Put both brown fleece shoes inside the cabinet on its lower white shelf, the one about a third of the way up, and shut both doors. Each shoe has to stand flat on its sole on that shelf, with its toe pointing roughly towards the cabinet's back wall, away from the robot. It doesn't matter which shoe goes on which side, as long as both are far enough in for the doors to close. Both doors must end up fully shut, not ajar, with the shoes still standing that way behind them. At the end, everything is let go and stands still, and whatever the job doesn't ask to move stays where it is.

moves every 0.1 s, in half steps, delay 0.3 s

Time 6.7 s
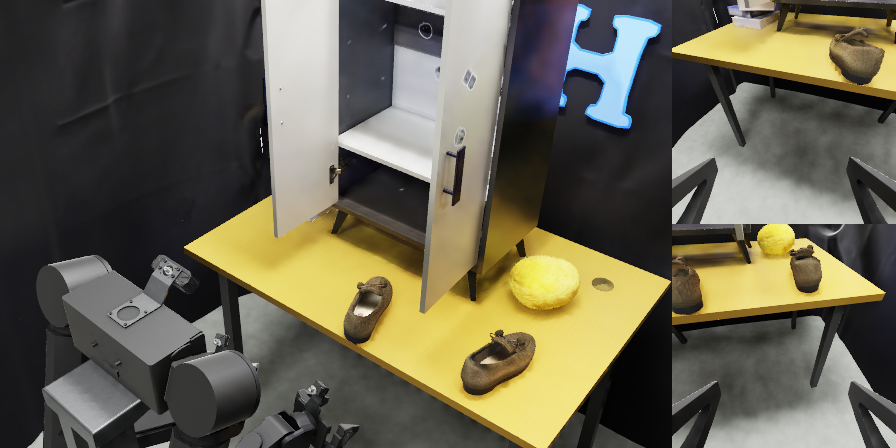C535 R506823531573534560563500423099e436823435 L445823572533535588594500465100e361828519

B519490501
B519490501
B519490501
B519490501
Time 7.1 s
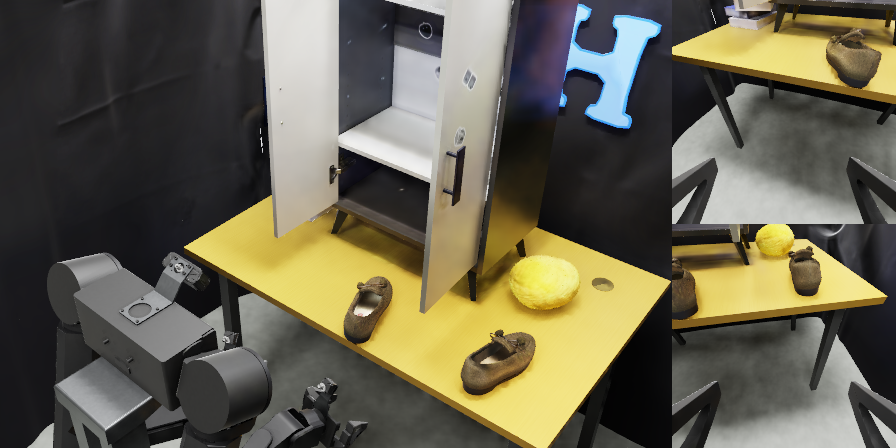C535 R510823532573534560563500423099e441823437 L449823574533535588594500465100e366828521

B519490501
B519490501
B519490501
B519490500
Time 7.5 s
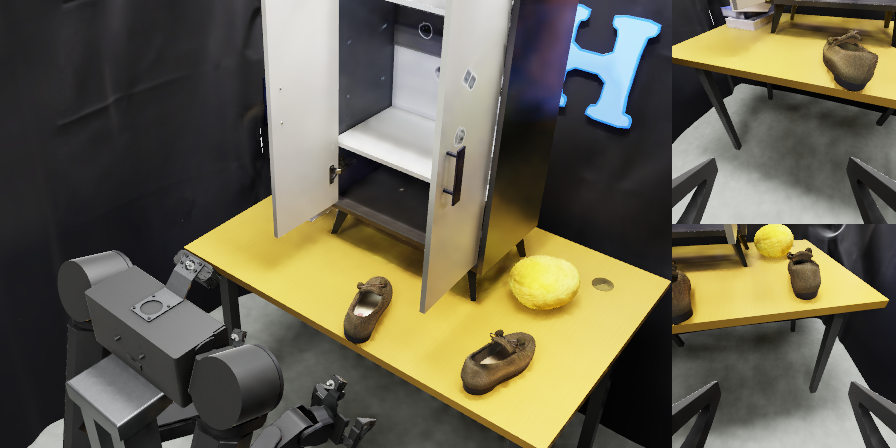C535 R515823535572534560563500423099e446823439 L454823576533535588594500465100e370828523

B519490500
B519490501
B518490501
B518490501
